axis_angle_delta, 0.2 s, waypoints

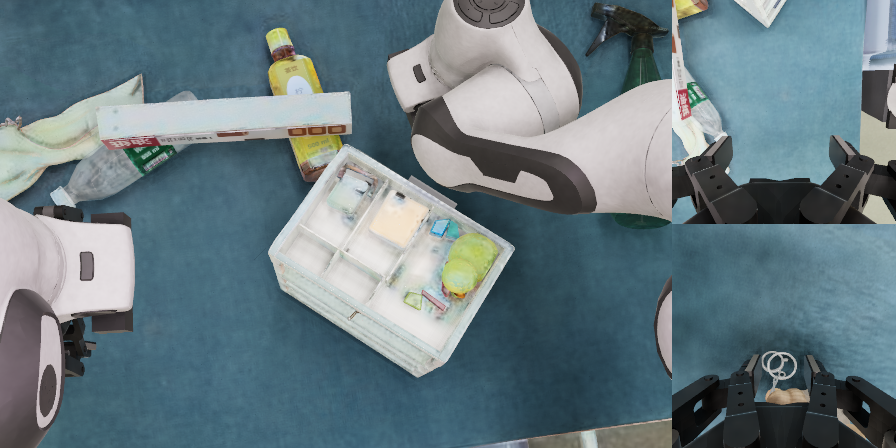R 591 -163 26, 0 -1 -100, 97 24 0, 39. L 336 244 315, 3 -1 -100, -100 2 -4, 85. Camera 209 17 1110, 22 -2 -98, -8 -100 0

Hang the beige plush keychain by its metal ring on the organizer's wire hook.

right position: 0.0 0.0 -0.4; rotation: 0.83 -0.44 -0.35 0.1; gripper: 3.9
